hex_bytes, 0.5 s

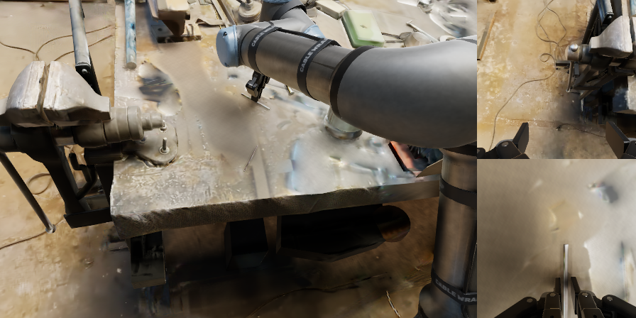R 149 674 713, 0 100 0, 52 0 85, 15. L -438 330 178, -11 89 45, 95 -3 30, 87. Camera 699, 12 81 58, 99 -14 0

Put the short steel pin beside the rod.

8007FF843800800800D3B800800800800800800009
